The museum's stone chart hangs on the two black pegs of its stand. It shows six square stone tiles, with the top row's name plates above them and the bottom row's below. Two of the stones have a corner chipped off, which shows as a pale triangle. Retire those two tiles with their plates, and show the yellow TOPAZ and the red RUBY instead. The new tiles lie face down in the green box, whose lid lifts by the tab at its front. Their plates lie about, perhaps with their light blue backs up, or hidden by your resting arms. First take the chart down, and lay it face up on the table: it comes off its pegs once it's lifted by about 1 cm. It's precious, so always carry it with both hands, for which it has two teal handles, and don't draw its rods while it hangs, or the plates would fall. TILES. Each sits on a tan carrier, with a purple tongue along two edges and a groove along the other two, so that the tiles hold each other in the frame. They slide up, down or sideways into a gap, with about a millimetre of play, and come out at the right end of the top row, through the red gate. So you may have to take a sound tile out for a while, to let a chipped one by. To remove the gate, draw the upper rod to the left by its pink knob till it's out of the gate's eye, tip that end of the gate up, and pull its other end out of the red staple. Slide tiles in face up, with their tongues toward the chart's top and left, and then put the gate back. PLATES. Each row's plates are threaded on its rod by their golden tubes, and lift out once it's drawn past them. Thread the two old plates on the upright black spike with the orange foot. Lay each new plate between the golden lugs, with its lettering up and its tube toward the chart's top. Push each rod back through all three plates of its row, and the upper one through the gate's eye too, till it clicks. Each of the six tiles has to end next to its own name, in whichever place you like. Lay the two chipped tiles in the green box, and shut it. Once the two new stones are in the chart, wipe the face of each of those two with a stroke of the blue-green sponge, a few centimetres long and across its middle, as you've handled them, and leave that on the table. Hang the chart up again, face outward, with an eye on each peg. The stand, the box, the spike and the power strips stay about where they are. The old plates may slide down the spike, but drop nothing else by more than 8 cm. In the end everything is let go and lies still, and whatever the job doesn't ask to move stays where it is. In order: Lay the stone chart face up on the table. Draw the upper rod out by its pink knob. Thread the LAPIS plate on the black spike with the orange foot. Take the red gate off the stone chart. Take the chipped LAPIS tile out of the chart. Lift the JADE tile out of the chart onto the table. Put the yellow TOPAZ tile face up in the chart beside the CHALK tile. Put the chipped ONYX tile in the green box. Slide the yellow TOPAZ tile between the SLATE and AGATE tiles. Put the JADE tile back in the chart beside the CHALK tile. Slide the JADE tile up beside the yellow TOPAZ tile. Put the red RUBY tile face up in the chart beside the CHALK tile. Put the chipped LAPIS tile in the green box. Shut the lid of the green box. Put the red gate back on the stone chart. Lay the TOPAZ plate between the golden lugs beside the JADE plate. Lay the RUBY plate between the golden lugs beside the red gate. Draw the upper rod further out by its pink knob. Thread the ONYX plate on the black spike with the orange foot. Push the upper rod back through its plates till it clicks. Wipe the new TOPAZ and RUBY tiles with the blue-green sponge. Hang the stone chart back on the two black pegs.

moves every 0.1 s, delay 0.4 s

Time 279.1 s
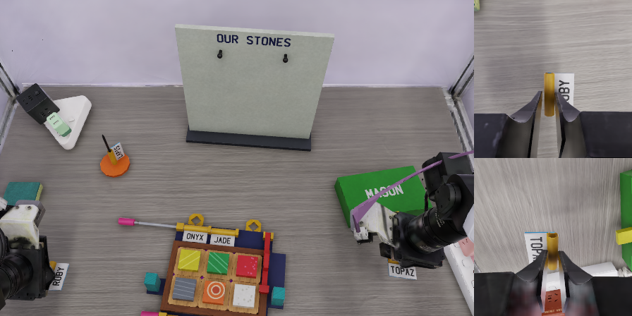C557 R573684314469595504512500599011 L418689312512579561599496487012

L542476526512521498490
L538476527512519498490
L542475528513521497490
L544475529513521496490
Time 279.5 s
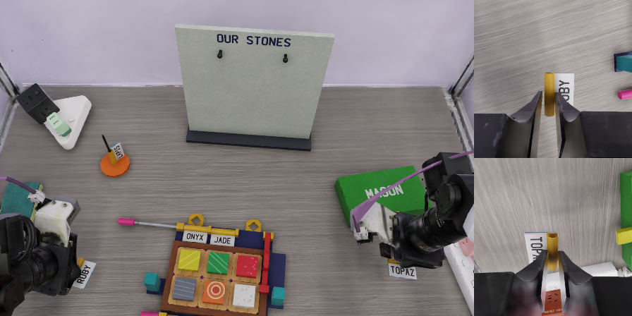C557 R573684314469595504512500599011 L429689313523579556595494470012

L540475527513519496490
L545475528513521496490
L547475528513522495490
L543474527513520495490
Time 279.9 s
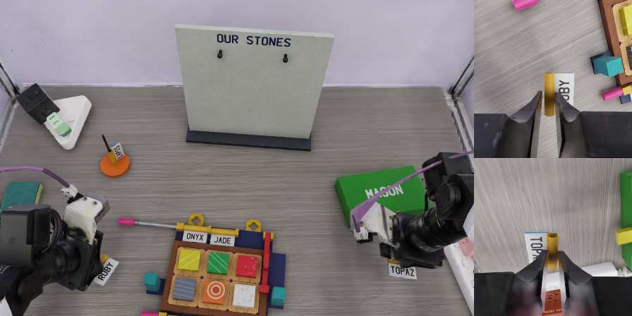C557 R573684314469595504512500599011 L441689316536579550586493450012

L547475526513522494490
L549475526513522494490
L546475525513521494490
L550476524512522494490
